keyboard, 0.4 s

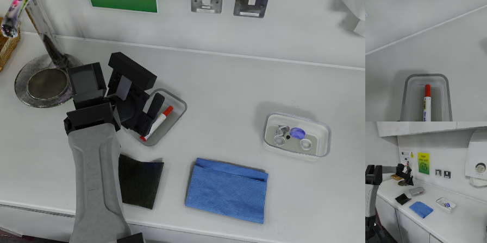R -94 595 378, 45 57 69, 80 8 -59, 74. Camera 750, 0 86 50, 100 0 0

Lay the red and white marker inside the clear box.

esc
